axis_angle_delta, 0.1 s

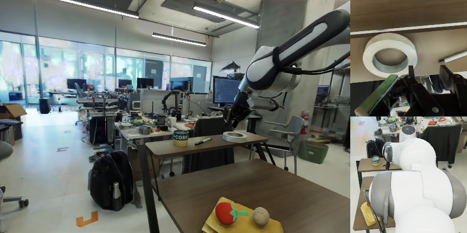R 854 -2 210, 42 5 -91, 1 100 6, 47. Camera 277 547 371, 89 -42 -17, -42 -91 5

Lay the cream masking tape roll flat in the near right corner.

position: -1.2 -0.7 0.7; rotation: -0.18 0.25 0.95 8.8; gripper: 4.7
